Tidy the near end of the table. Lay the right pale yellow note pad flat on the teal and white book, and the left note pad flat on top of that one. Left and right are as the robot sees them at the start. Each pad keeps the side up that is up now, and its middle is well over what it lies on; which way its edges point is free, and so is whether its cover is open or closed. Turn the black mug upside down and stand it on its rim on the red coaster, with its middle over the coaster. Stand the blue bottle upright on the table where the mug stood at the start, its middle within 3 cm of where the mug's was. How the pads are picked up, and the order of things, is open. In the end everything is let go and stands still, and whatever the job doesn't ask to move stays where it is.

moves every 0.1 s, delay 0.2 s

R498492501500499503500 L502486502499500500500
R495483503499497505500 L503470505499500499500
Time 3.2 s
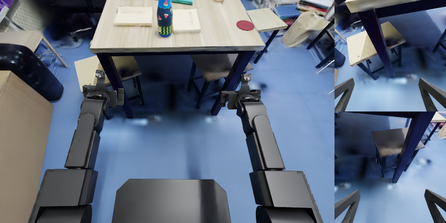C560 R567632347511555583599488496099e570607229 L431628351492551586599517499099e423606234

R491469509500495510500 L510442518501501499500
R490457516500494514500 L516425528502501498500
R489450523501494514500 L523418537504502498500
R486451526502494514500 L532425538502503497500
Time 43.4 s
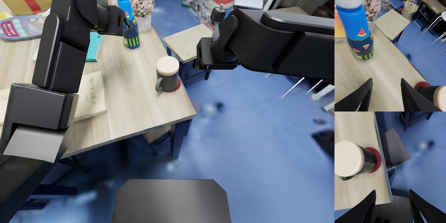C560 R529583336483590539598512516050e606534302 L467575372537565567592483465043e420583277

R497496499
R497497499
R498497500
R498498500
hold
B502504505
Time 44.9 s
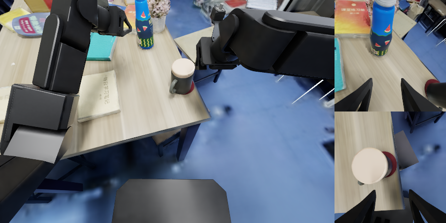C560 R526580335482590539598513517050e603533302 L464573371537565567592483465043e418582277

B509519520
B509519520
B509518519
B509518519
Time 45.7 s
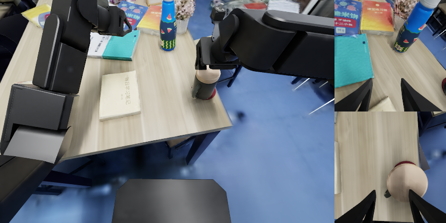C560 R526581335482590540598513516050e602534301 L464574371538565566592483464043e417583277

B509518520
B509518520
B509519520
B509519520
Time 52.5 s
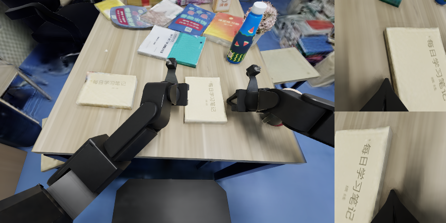C561 R555614324465578551594531516000e632557258 L514612328539576553592470475000e440602259

R494504500 L504509495
R494504500 L504508495
R494504500 L504508495
R495503500 L504508495
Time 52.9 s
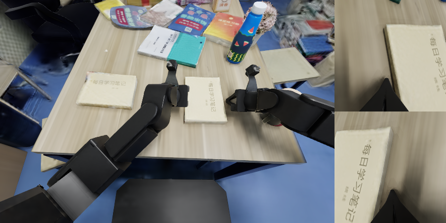C561 R555614325465578552594531517000e632558258 L514613328539576552592470476000e440602259

R496503499 L503507496
R496503499 L501504498
R497503499 L500503499
R497503499 L500503499
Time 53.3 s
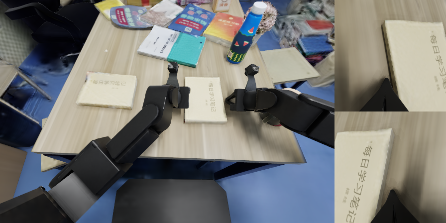C561 R555614325465578552593531517000e631559258 L515614327539576551592469476000e441602258

R497503499 L500503499
R497503499 L500503499
R497503499 L500503499
R493502499499499500500 L502501498
R489500500498499500500 L504500497
R484498499498498501500 L507498496
R480496498499497503500 L509497496
R480496495500496503500 L510495496500501499500
R479494493500495503500 L510494496501502498500
R475493492500494504500 L513492496501503497500
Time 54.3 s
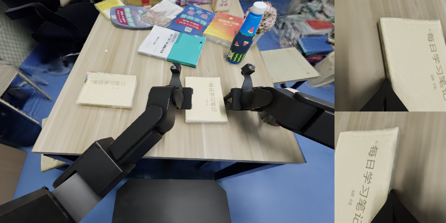C561 R552614325464579551593532516000e630560260 L517614326539577550592469477000e443603258

R470491491501493505500 L515490494501504497500
R470485491501493505500 L516484495502504497500
R470480491501492505500 L515479496502504497500
R471469492502492505500 L515467496502504497500
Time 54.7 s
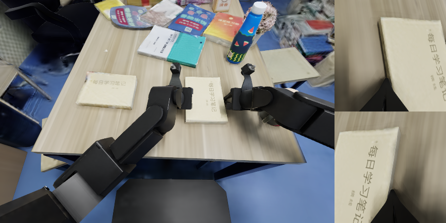C561 R552614325465579550594532515000e630559260 L517614326539577550592469477000e443603258

R473459493503493505500 L515457497503504497500
R475455494503493505500 L517449500506504496500
R478456493503493505500 L519449499506504495500
R479468493503494505500e499499502 L519461498506505495500e506491521
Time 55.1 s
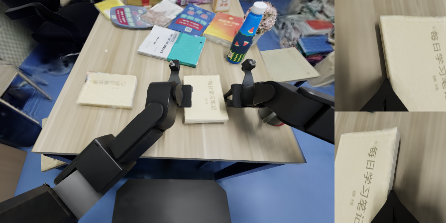C561 R550607325464580548593532516000e630558262 L516608325537580547593470479000e443601261

R479479492503494505500e498504501 L519471498506505495500e504493516
R477486492503493505500 L517480495504506497500
R475489489502492505500 L515482494504505497500
R476489490502493504500 L516481495504505497500
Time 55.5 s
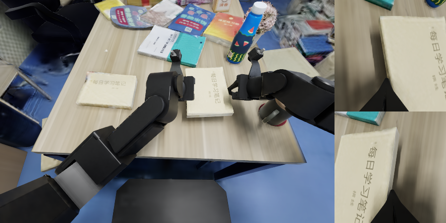C561 R551601326465579550593532516000e631556262 L517603326538579549593468479000e444599265

R477489490502493504500 L517481495504505497500
R476488490502493504500 L516481495504505497500
R476488491502493505500 L516481496504505497500
R476488491502493505500 L516481496505505497500
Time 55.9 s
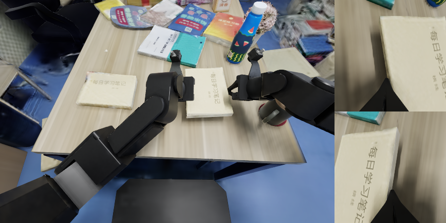C561 R551601326464579550593532516000e630556262 L516603326538579549593469479000e443599266

R468485498502494504500 L508477504505505497500
R459481505502494504500 L499474511504506497500
R442476521504493505500 L484470528505505497500
R434476531504493505500 L476470538505505497500e470476527
R432479537503493504500 L476474543504504498500e472473528
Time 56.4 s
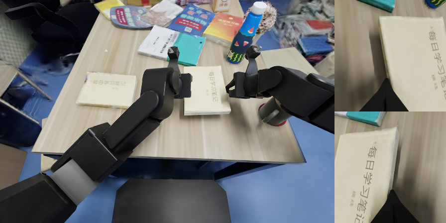C561 R546599330466580550594532514000e625557269 L512600331540578548592468476000e438596268

R433480538502493504500 L479475546505505499500
R438480541503494503500 L486477547504505497500
R440482542502493503500 L490478548503505498500
R443483544502493503500e450498535 L496479551503505498500
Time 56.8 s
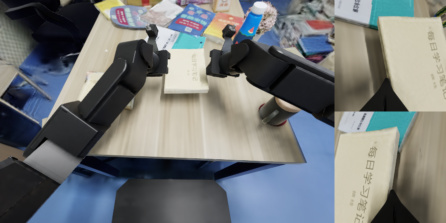C561 R531595349465579551594533513000e610558284 L497596350541577548591468474000e428587276

R445483547503494503500e449497532 L501479554504505498500
R448485548502494505500 L509481556503505498500
R451484550502494504500 L516482557503505497500
R460488550501495504500 L528485557503506496500
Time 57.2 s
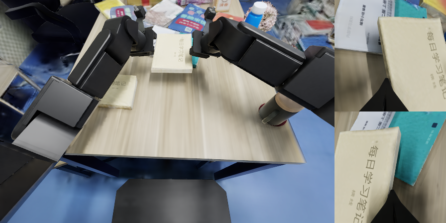C561 R522595370465579551594532515000e596556296 L487595371541578548591469472000e427577286

R465493547501495504500 L538490555503506496500
R469501534501496504500 L545496541502506497500
R470505522501496504500e464499510 L547500527501507497500
R465507507501494505500e472506505 L545503512502507497500
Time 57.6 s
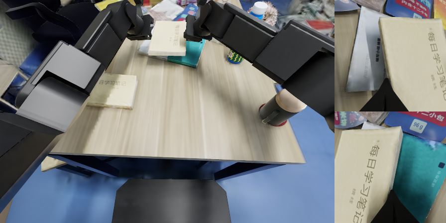C561 R521597391466578552594531514000e584552303 L487597393542577549591469471000e433566297

R460506499501494505500 L541502504502506497500
R457503493501492505500 L539498499503507497500
R456498493502492505500 L539494499503507497500
R457494494503492505500 L540489500504507497500
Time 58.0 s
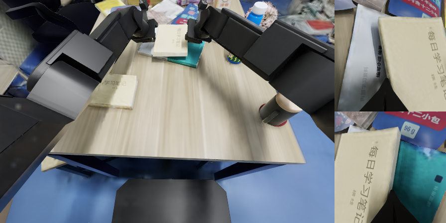C561 R523605395467579552594532512000e579552304 L489606397542578547591468472000e439562302

R457493493503492505500 L540488499504507497500
R465492494502494504500 L532487500504506498500
R474492496501496503500 L525487500503505498500
R486495497500498502500 L514490501502503499500
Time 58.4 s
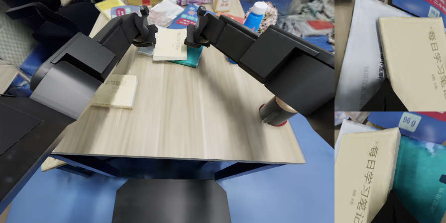C561 R523608395467579552594532512000e577554304 L489609397542577547590468472000e440562302

R497498498500499501500 L504493502501501500500
R503496499500500500500 L498492503501500501500
R509493500 L492489504
R512488501 L488485505
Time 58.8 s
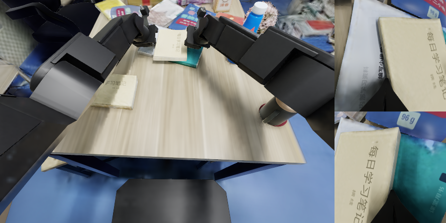C561 R524609394467579551594532511000e578554304 L489609397542578547590468471000e440562302

R517485502 L484481506
R511487502 L484482507
R503488502 L489484507503499500500
R497490501 L496485506
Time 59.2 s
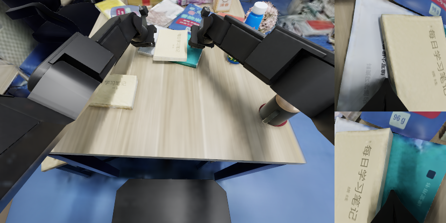C561 R529608394468580551594531511000e581554303 L486609396542579546591469471000e439562302

R497491502 L499485506503500499500
R498491502 L499485506503500499500
R499492502 L498485506503499500500
R499494501 L497487505
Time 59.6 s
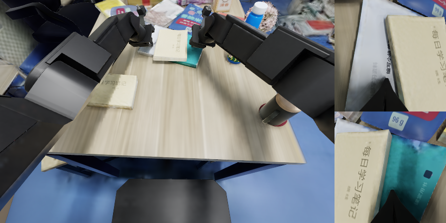C561 R528607394467580551594532511000e581554303 L486609396542578546590468471000e438562302

R501495502 L497491504
R502496502 L496496503
R501497502 L497499501
hold
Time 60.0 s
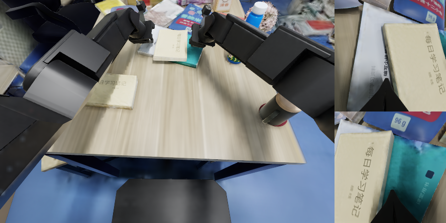C561 R528606394467579551594532512000e582554303 L486605398542577548590469471000e438561302

hold
hold
hold
hold
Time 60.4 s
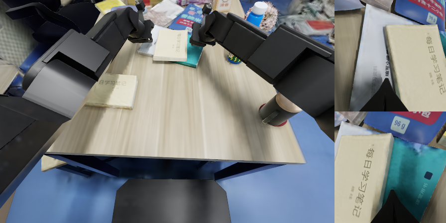C561 R528606394467579552594532512000e583553303 L485605398542577548590469471000e437561302

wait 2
R503488499 L498489500
R505476499 L495477500
R505467501 L494468502
R503466501 L495466503
R486480491 L488476493501501499500
R472491483 L479488482499501499500
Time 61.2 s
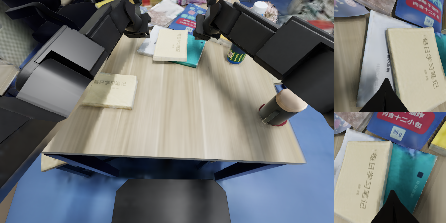C561 R531595394467579551594532511000e585550303 L482597397540578547591470472000e433561300

R454498472 L462500469
R443505464501497500500 L453512459497500500500
R434510456501495500500e476529496 L451513454497501500500
R435510451501494499500e474530495 L454506457499501500500
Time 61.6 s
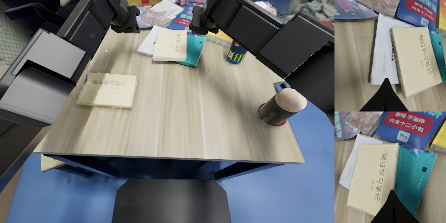C561 R522591388469578554594533506000e584552303 L468594387541580545591469473000e421564293

R442510449501495501500 L457503457500501500500
R449507450502496501500 L457506455499501499500
R453509446502496500500 L455509454498500500500
R453512442501495500500 L454510454
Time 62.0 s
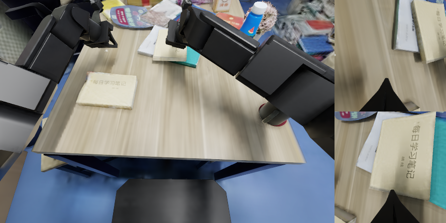C561 R503593371469578555594532508000e576561301 L448596371541580543591467474000e403569276

R455512439501495500500 L456509454498501500500
R459511439502496500500 L455510454
R462511442501495501500 L457510458498500501500
R464513445501495501500 L460510461497500501500e472481460
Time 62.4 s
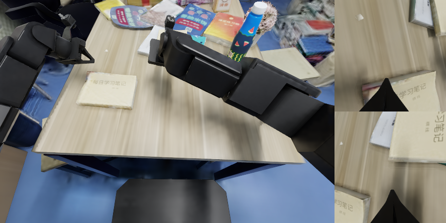C561 R490597352470577556595531508000e569568298 L429598353541581541591467474000e389568258

R472510460501496500500e478522487 L474508472e479483472
R476509469500496500500e481518488 L479508479
R486507482 L494507488
R492504490 L502507494
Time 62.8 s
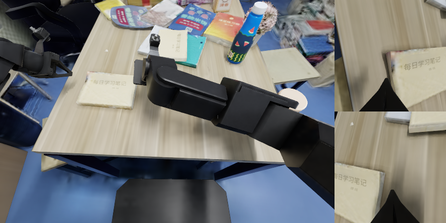C561 R480600337468576556594531511000e563574295 L415600342539583540592468476000e380563246

R495502494 L504503499
R495502495 L504503499
R495502495 L504503499
R495502495 L503503499
R495502495 L503503499
R496502496 L502503499
